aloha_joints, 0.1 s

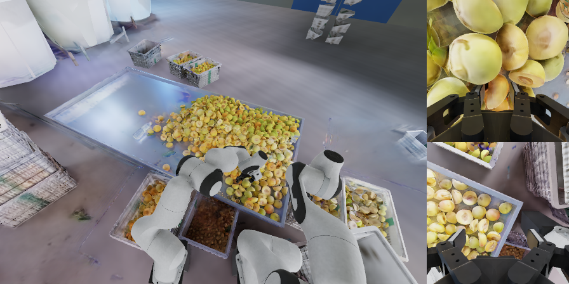R joints -12 -44 -20 -151 -14 108 21, 268 -424 717, 0 1 -100, -100 -2 0, 85. L joints -30 43 -17 -96 26 122 37, 473 -176 428, -2 28 -96, -61 76 23, 37. Camera -123 6 1545, 64 3 -76, 7 -100 2
[-0.520, 0.744, -0.289, -1.673, 0.460, 2.127, 0.649, 0.43, -0.213, -0.762, -0.356, -2.633, -0.251, 1.889, 0.375, 1.00]

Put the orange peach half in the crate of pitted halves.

[-0.521, 0.745, -0.288, -1.671, 0.461, 2.124, 0.645, 0.41, -0.213, -0.762, -0.356, -2.633, -0.251, 1.889, 0.375, 1.00]
